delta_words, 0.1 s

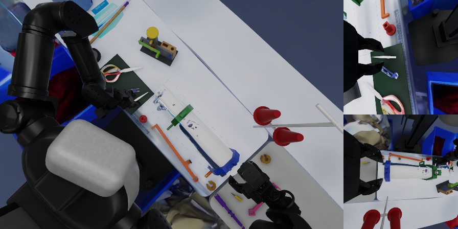R 252 816 -160, -18 96 20, 73 0 68, 61. L -186 1081 156, 23 96 14, -54 0 84, 33. Camera 1104, 0 100 7, 100 0 0

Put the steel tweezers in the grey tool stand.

R right 0 tipaway 0 open 1 L right 1 down 8 away 1 tipaway 0 close 33
